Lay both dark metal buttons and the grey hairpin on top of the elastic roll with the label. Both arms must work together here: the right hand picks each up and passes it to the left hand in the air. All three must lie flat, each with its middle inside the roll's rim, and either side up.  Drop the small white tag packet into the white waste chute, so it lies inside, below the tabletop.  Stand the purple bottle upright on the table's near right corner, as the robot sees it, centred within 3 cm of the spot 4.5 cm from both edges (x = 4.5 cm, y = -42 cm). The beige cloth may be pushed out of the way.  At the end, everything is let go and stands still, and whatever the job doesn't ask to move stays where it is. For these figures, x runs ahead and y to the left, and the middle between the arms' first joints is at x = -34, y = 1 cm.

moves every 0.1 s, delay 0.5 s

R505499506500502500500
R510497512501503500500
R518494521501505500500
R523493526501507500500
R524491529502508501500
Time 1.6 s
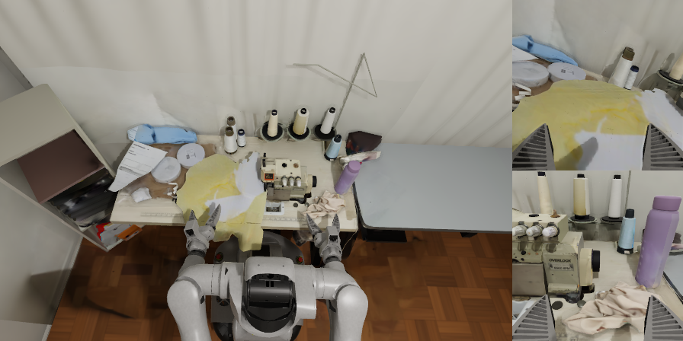C558 R577805379502539592600499498119e552760219 L448801384503538593595470509119e457759221

R524490530503507501500
R524491530502507501500e505538538
R524492530502508501500e506536540
R523491530502507500500
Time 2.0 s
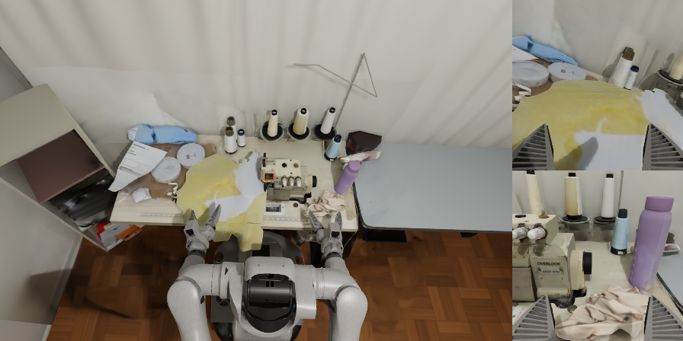C558 R584804385508540591600499492119e551769225 L448801384503538593595470509119e457759221

R523491530502507500500
R521492527502506501500
R518493523502505501500
R515494519501505501500
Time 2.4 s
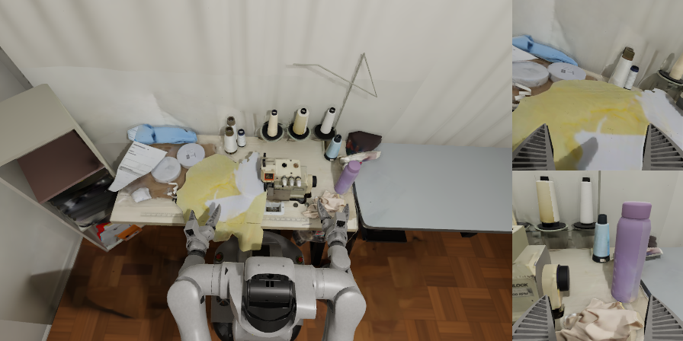C558 R593802394517538591598500482119e552782238 L448801384503538593595470509119e457759221

R508496511501503500500
R507496509501502500500e504506512
R508498509500502500500
R507497510501502500500
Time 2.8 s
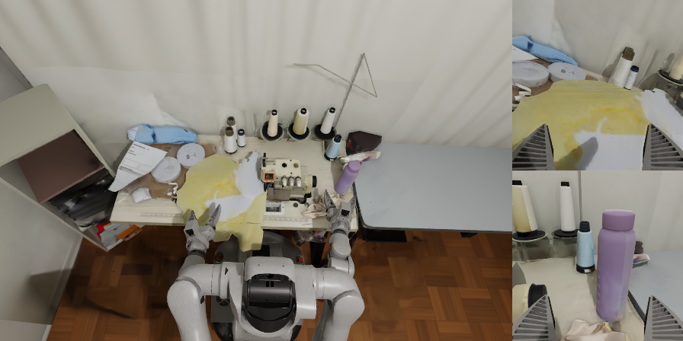C558 R602800404524536590596500474119e553792253 L448801384503538593595470509119e457759221

R505498508
R505498506500502500500
R505497506
R504498505
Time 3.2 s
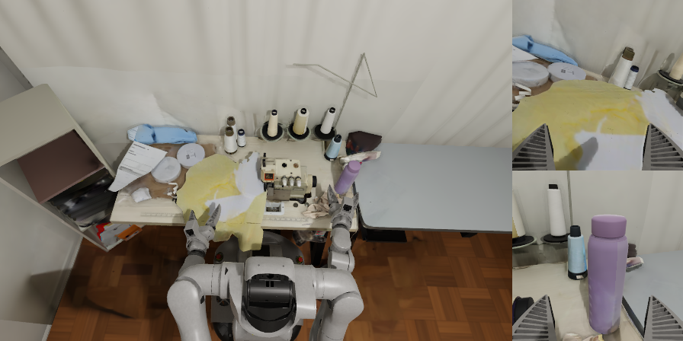C558 R606799408528536589595501469119e553796260 L448801384503538593595470509119e457759221

R503499505501501500500
R504499505
R503498503
R502497502
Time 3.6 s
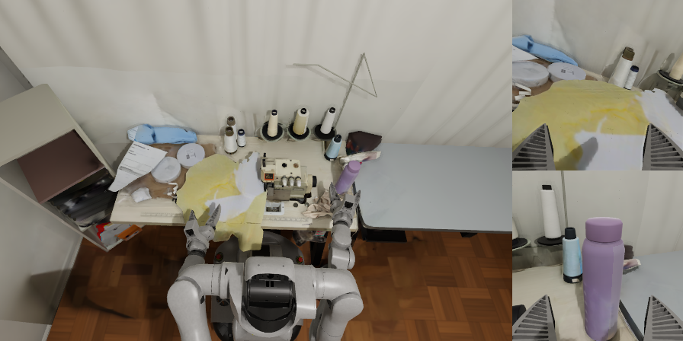C558 R608798411531535588594501467119e554797265 L448801384503538593595470509119e457759221

R502499500
hold
hold
hold
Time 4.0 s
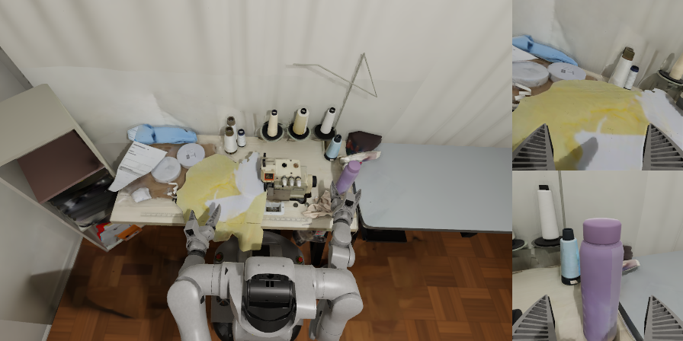C558 R609798413531535588594501466119e554798267 L448801384503538593595470509119e457759221

hold
R505504512
R509509525
R510508530
R509505526
R507503521
R504500513
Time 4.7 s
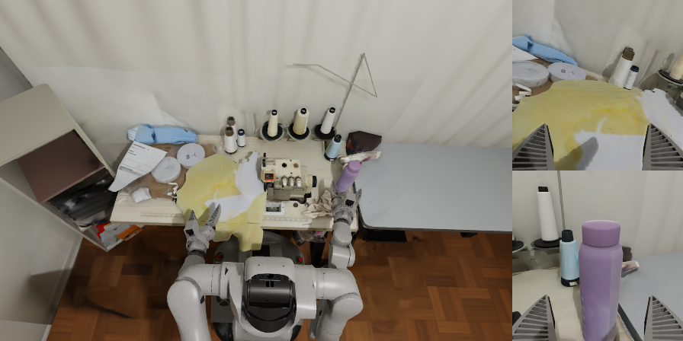C558 R610798413531535588594501466119e554798268 L448801384503538593595470509119e457759221

R504500510
R504501510
R504501510
R503500509
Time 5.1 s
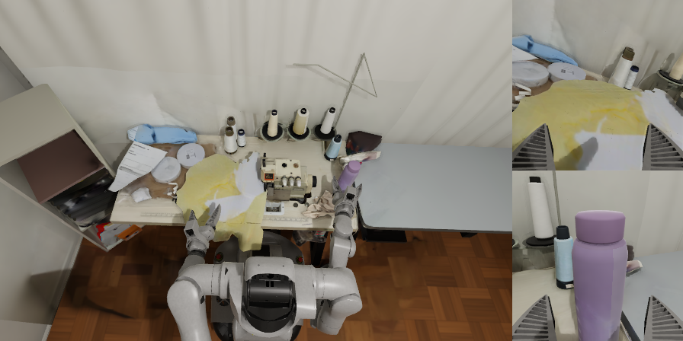C558 R613802422531535588594501466119e557800276 L448801384503538593595470509119e457759221

R503500508
R503500507
R503499506
R503499506
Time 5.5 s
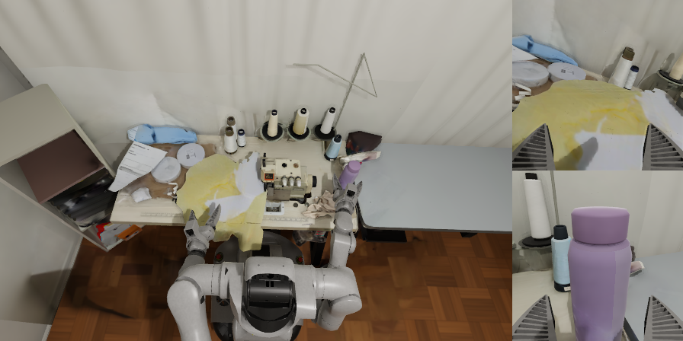C558 R615804426531535588594501466119e558801280 L448801384503538593595470509119e457759221

R502499506
R502499504500501500491
R501498502500501500491
R500499501500500500483
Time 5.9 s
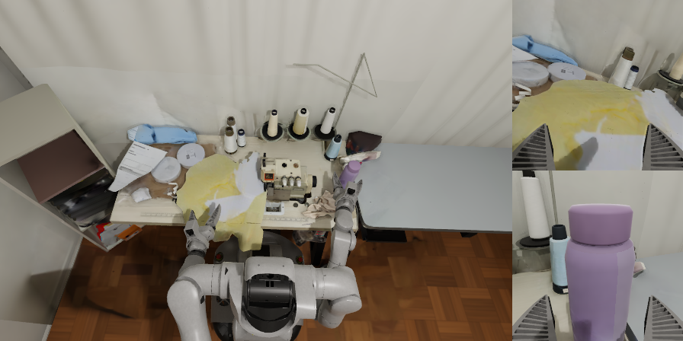C558 R616805429531535588594501466119e559801283 L448801384503538593595470509119e457759221

R499501500500500500483
R499501500500500500483
R499500500500500500483
R499500500500500500483
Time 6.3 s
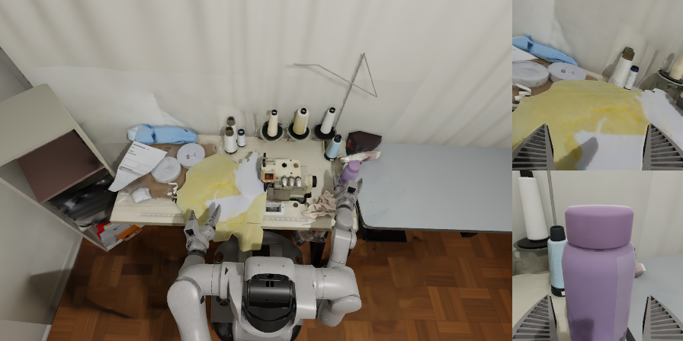C558 R617804431532535588594501466112e559802284 L448801384503538593595470509119e457759221

R499500500500500500483
R499500500500500500483
R500500500500500500483
R500500500500500500491
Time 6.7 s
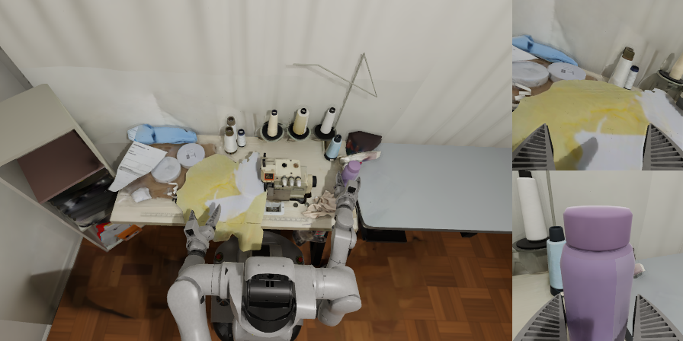C558 R617804431532535588594501465085e559802284 L448801384503538593595470509119e457759221

R500500500500500500491
R500500500500500500491
hold
hold
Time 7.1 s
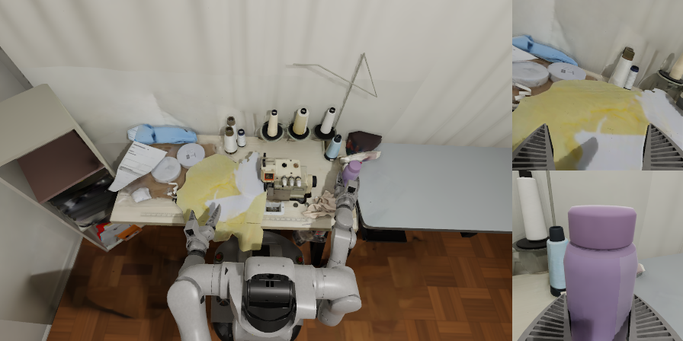C558 R617804431532535588594501465077e559802284 L448801384503538593595470509119e457759221

hold
R500492499
R500484499
R500471499
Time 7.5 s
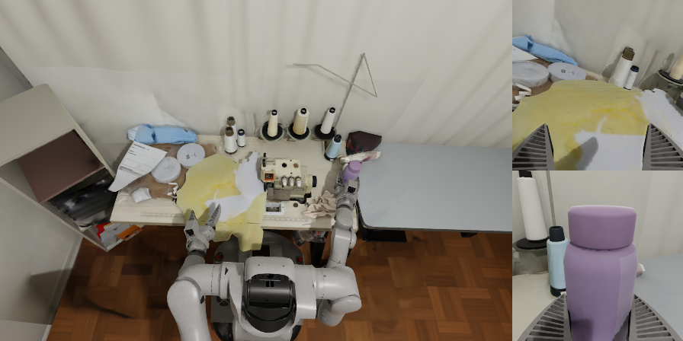C558 R617804431532535588594501465077e559802285 L448801384503538593595470509119e457759221

R501461499
R501460496
R501464493
R502474484501497500490
R501482478501493500490
R502491470501492499490
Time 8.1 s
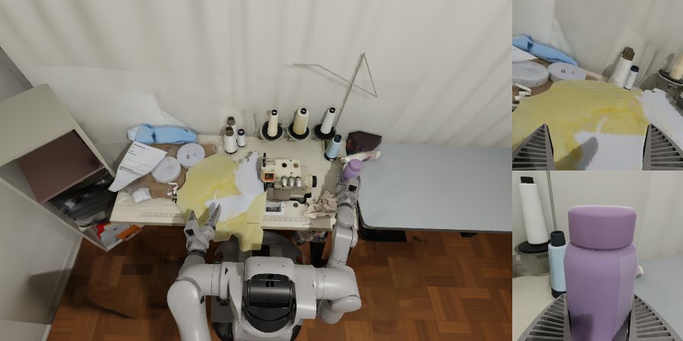C558 R617799430532536588594501465077e560802288 L448801384503538593595470509119e457759221

R500498465500492499490
R501500463500492500490
R500499463500491500490e519494454
R500499464500492499490e518490450
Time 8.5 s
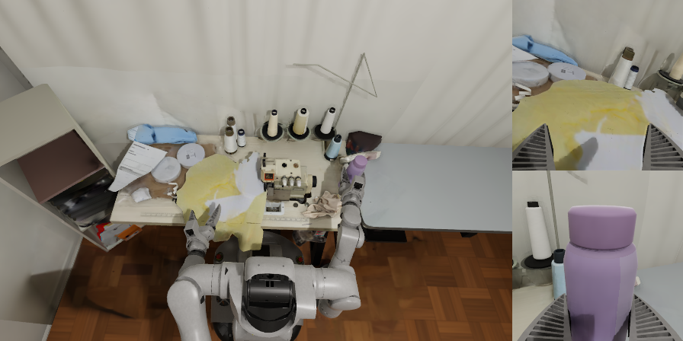C558 R617787425530535589595502468077e563802292 L448801384503538593595470509119e457759221

R500500463500492499490
R500500463500491499490
R500501464500492500490
R499508469500493500490
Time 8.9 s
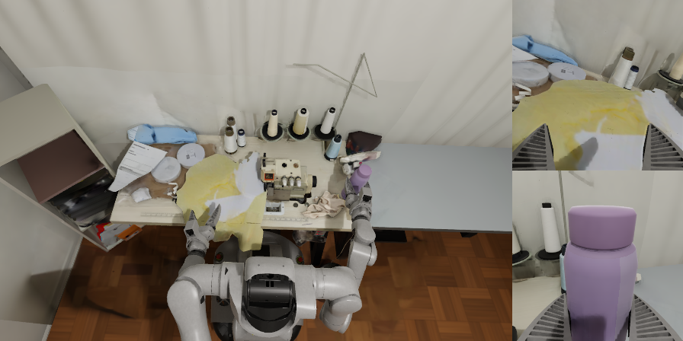C558 R618786409518535592598502480077e569800276 L448801384503538593595470509119e457759221

R500513474500494500490e497480458
R501522482499497500490e492482465
R501526489
R499519495
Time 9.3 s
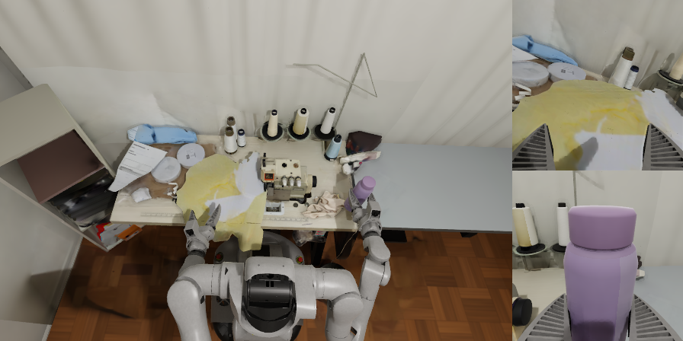C558 R618785397510535593599501489077e572796260 L448801384503538593595470509119e457759221

R501515497
R500513499
R500513499
R500510499
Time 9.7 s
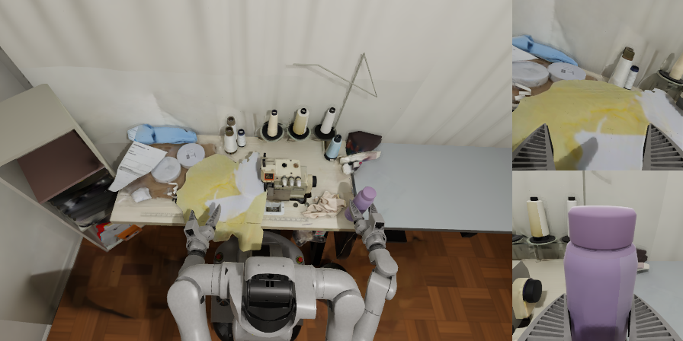C558 R618793388504535593600501496077e569790246 L448801384503538593595470509119e457759221

R500507500
R500505500
R499503500
R499503500
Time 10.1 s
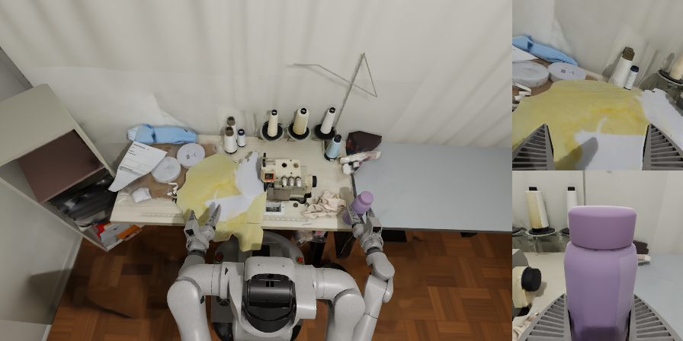C558 R618799387504536593600501495077e566788243 L448801384503538593595470509119e457759221

R499504500
R499504501
R499503501
hold
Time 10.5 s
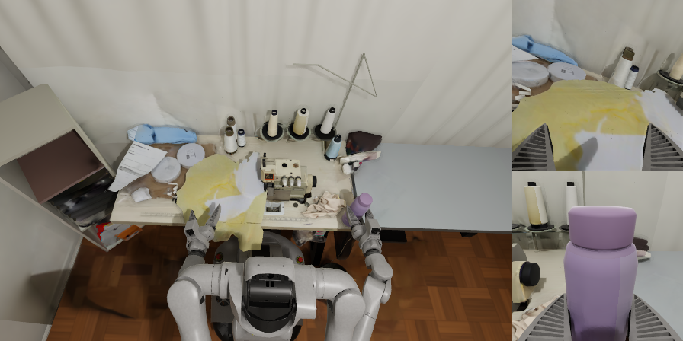C558 R618803387504536593600501495077e564787242 L448801384503538593595470509119e457759221

hold
hold
hold
R500499500501499500522
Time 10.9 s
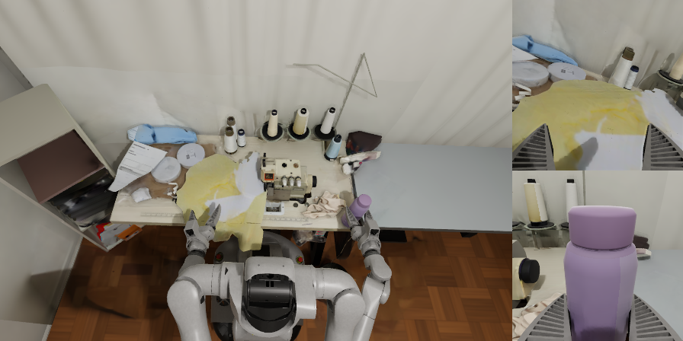C558 R618804387504535593600501496077e564787241 L448801384503538593595470509119e457759221

R500499500500499500522
R501500499500500500516
R501500499
hold
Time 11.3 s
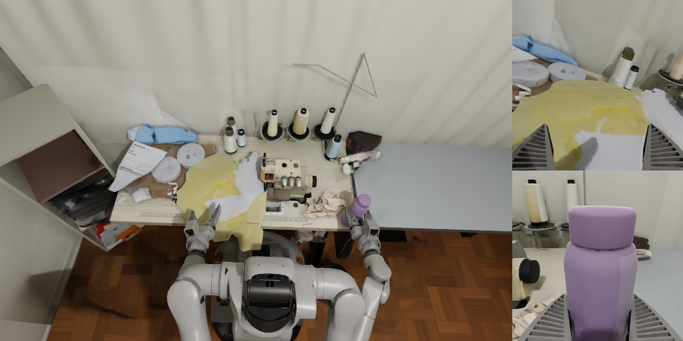C558 R618804387504535594600501496077e564787241 L448801384503538593595470509119e457759221

hold
hold
R500497493 L503499500502502502495
R500494485 L507499500504504505495
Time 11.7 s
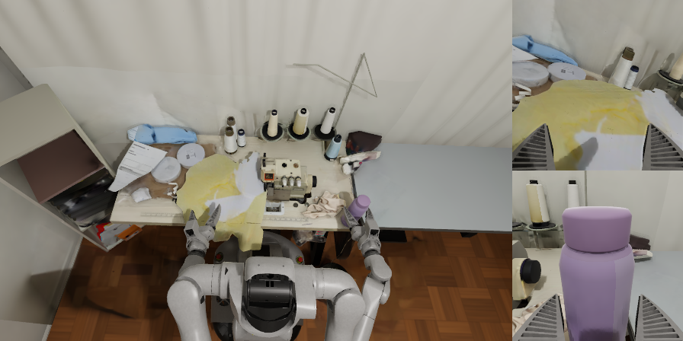C558 R618804387503535594600501496096e564787241 L448801384503538593595470509119e457759220

R499491475 L512500499505507508494e465487492
R499489469 L515500498507509510494e457487493
R499489466 L518499498507510511494
R499489465e490467468 L517500497507510511494
R493493471498498499495e498465468 L517499498508510510494
R489497475496496497495 L516499498508510510494e480501503
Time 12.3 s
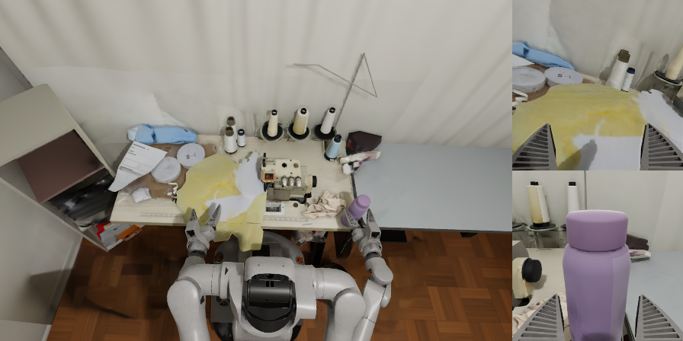C558 R618803383503535594600501496096e562784238 L449800385504534594596474505113e454757220

R477500487494492494494 L515499499508510511494e480503504
R468502496493489492494e522476481 L517497499508510511494
R463505500492487491494e532478483 L516497499508510511494
R462507500491486491494 L516497499508510511494
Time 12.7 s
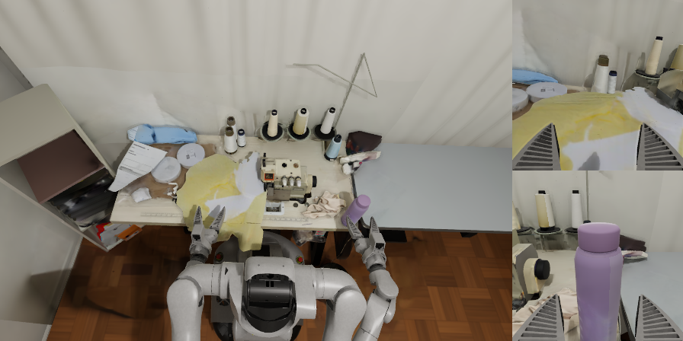C558 R617798370502535594600501497095e558774228 L456799383513523596599490489101e442754219

R466507501491487491494 L516497500509510511494
R470507501491487491494 L516497500509510510494
R474507502491486490494 L516497500508510510494
R477507502490485489494 L516497499508509511494
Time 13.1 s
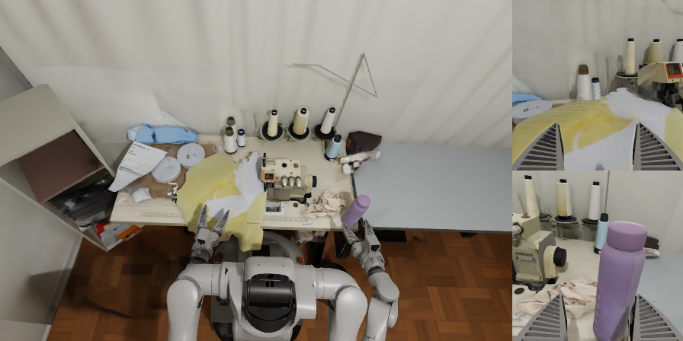C558 R608797367496542591599493508086e561766221 L461798383522516596597504477092e436755220

R479506503490485489494e566495523 L516497499509509511494
R480506504491484490494e567493530 L516497499509510511494
R483507504491484490494 L516497500508510511494
R486507504490484490494 L516497500508510511494
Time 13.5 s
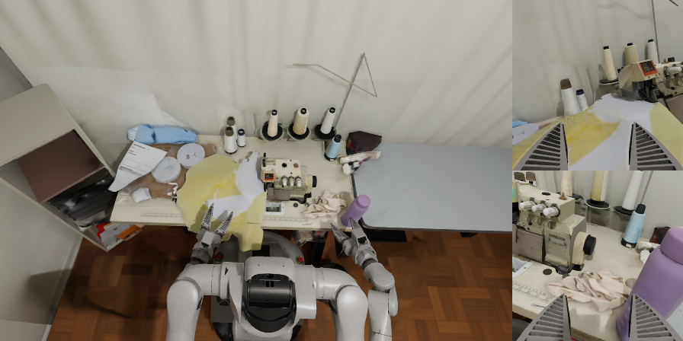C558 R594800368484555582594482530076e579761221 L468798382535508593591523465081e430759224

R487507505490484490494 L516497499508510511494
R487506505491484489494 L516497499508510511494
R487506504491485489494 L516497499509510510494
R487506504491485489494 L515498499509510510494
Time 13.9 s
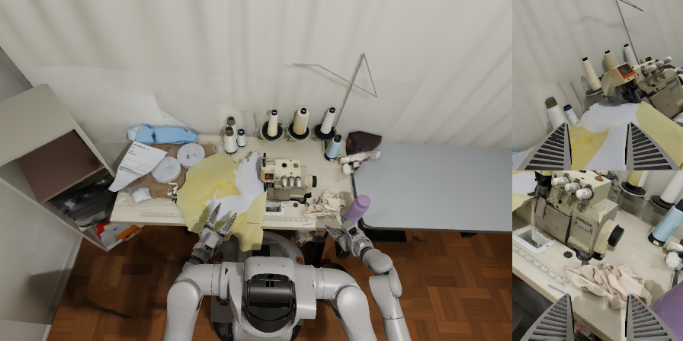C558 R588802369478568569582475551067e603759230 L474797381545503589581541457070e425763228

R488506504491485489494e533467558 L515498499508510511494
R488506504490484489494e526465559 L516497500508510511494
R487510501489484490494 L516497499509510511494
R489509502490485489494 L515498499509509511494
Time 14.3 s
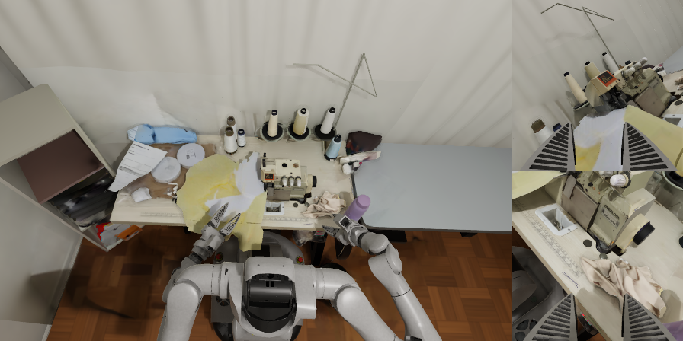C558 R583805371475580554566473570057e623753249 L480796380557500582568557453060e420766234

R490507503491485489494 L515498499508509511494
R489507503491485489494 L515497499508510511494
R490507503493484492494 L515497499509510511494
R492504503494491493494 L509499500506506507494
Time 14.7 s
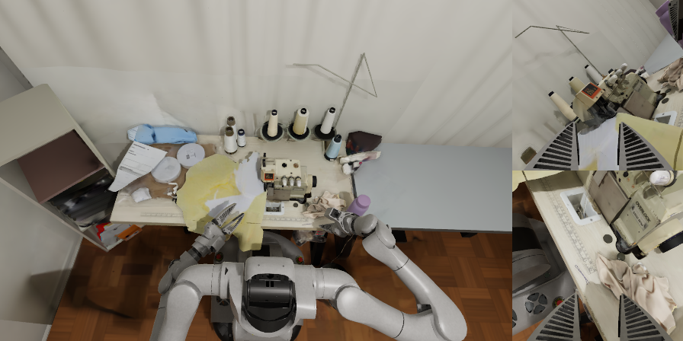C558 R579807372476589540549476584049e634744269 L485795380566500575554569453051e415769239

R492498509495491492494e497522554 L509499500505506507494
R491488518496489489494e496511578 L512499499506508509494
R493487522496489489494e495503578 L509498500505506507494
R490486525494484486494e492481593 L509498500506506507494
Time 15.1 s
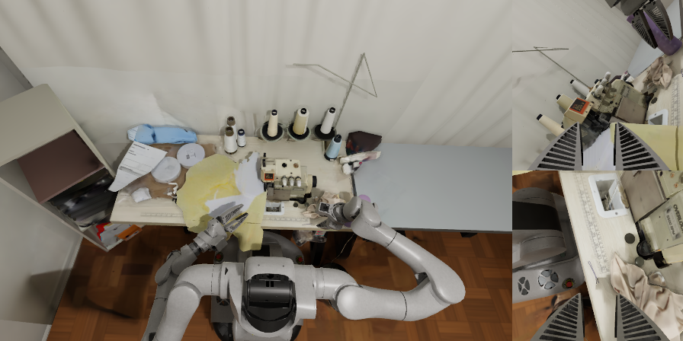C558 R575812372483596520524484596039e636737289 L492794379576502565535583456039e410771246

R488485526491480483494e486463606 L512499499507508509494
R486485527489475480494e480441618 L515498499508510511494
R486484527490476481494e479436613 L515498499509510511494
R487484526492477480494e478430609 L515497499509510511495
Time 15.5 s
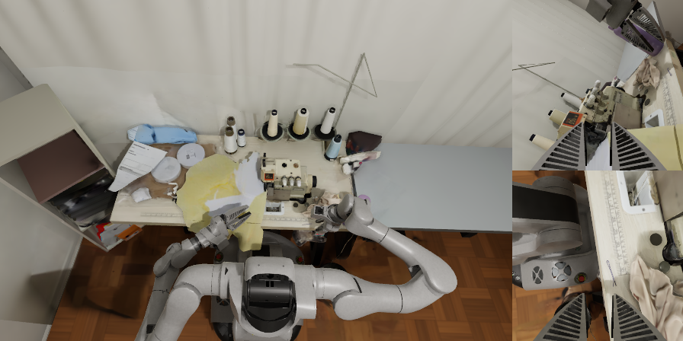C558 R573816369484598514519490598031e636741295 L495794379580505559525588459030e407773252

R493485524493478479495e479425601 L516497498509510511500
R500487524495479479500e480420592 L516497498509510511500
R509489522497481478500e483417581 L515497498508509510500
R517491522499484478500e485416569 L512498499507508509500
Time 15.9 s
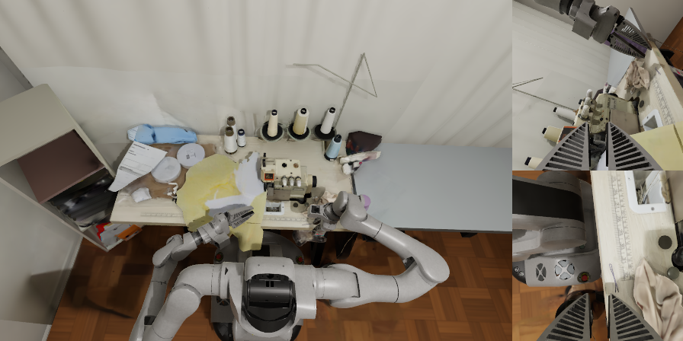C558 R571821370484598509515494599021e635745303 L500794378585509551510594466020e403773259

R524492522501487479500e488418556 L510498499506507508500
R530490522503491481500e491422543 L506499499504504505500
R532491520504494484500e494431531 L505499499503503503500
R531491521505497487500e496444520 L506499498503503504500
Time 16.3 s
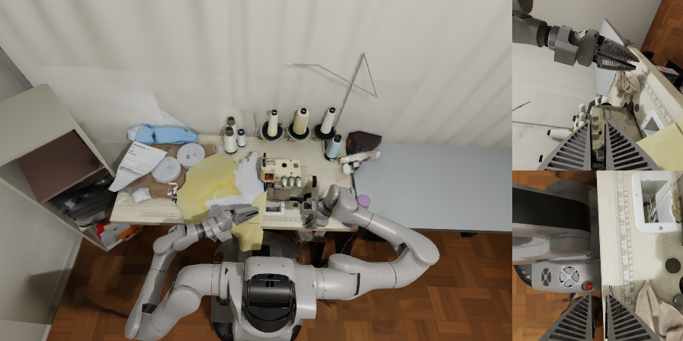C558 R562824373482598501507500600016e633746315 L505793378590516541493597477016e399774268

R522490522505499492500e497461512 L507499499504504505500
R506489522505499497500 L507499499504504505500
R498500509 L506500500503504505500
R499503501 L504500500502503503500
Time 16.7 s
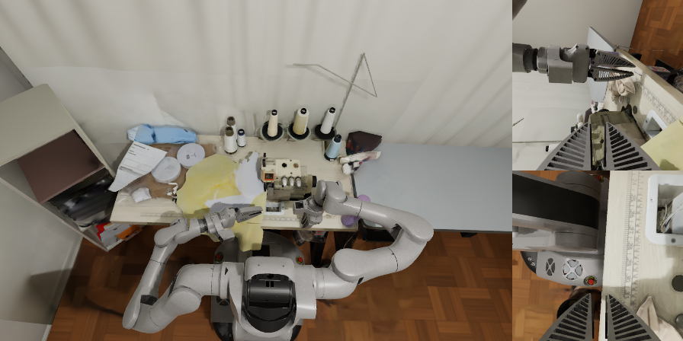C558 R562826373493600496496504600016e630735328 L509792377591521536483597485016e396773275

hold
hold
hold
hold
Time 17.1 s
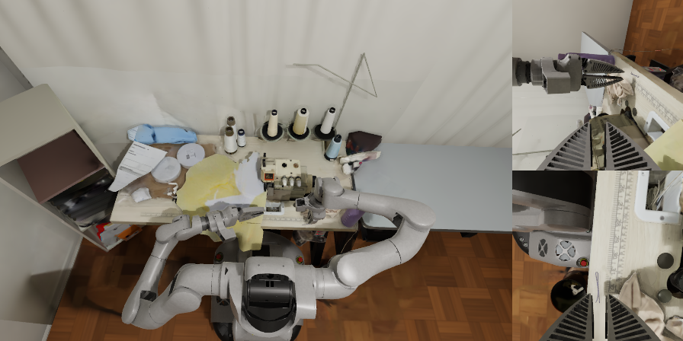C558 R567824379501600500495500600016e629725332 L511792377591525533477597490016e395772278

hold
hold
R502506497500498500500
R504511495500496500500
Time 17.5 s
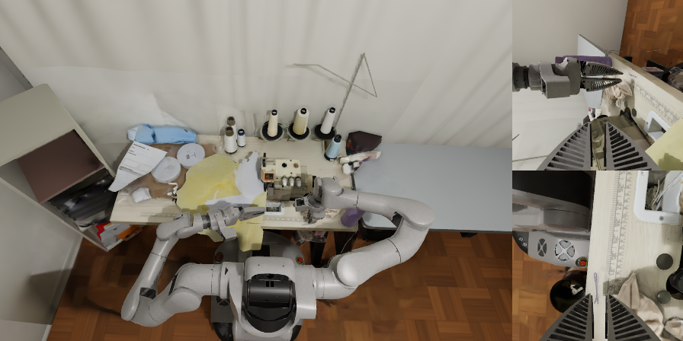C558 R567824379501600500495500600016e629725333 L511792377591526531475597492016e394772280

R503513498501497501500
R501512501
R501508501e500498501
R502507501e499496502
R500504504
R500502503
R500503501
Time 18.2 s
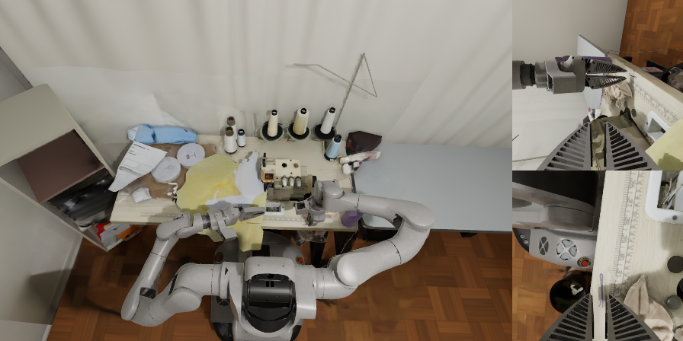C558 R568829378500600500491500600016e630726331 L511792377591526531475597492016e394772281

R500504500
R500504500
R500504500
R500503500
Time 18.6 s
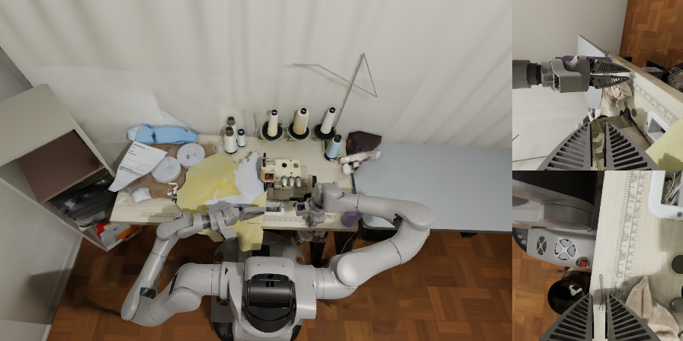C558 R568831378500600500491500600016e630726331 L511792377591526531475597492016e394772281

R500502499
R500502499
R500502500
Re498496503
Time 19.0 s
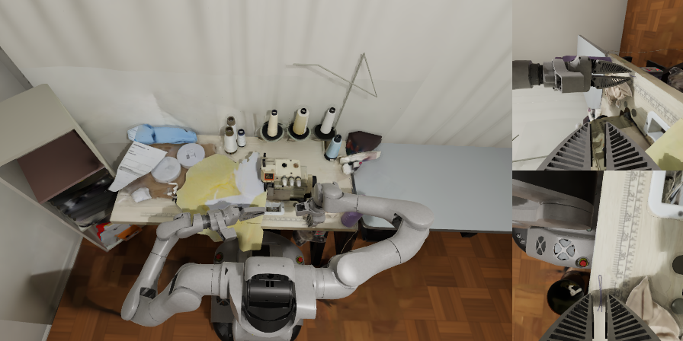C558 R568832378500600500491500600016e630726331 L511792377591526531475597492016e394772281

R500502500e498496503
hold
R500502500
R500502500
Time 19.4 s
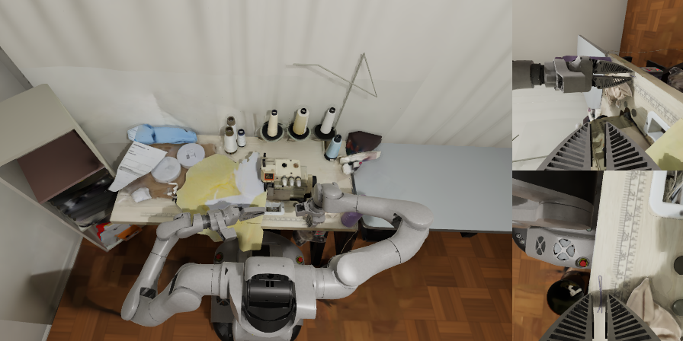C558 R568833378500600500491500600016e630726331 L511792377591526531475597492016e394772281

R500502500
R500502500
R500502500
R500502500
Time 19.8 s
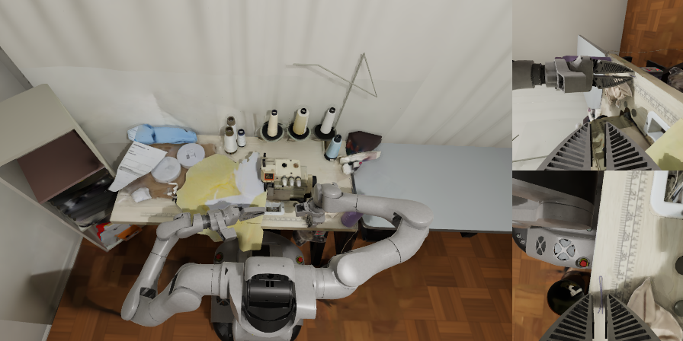C558 R568834378500600500491500600015e629725332 L511792377591526531475597492016e394772281

R500502500
R500502500
R500502500
R500502500
R500502500
R500502500
R500502500
R500502500
R500502500
R500502500
R500501500
R500499500
hold
hold
R500500500500500500493
R500500500500500500493
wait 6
R500501500
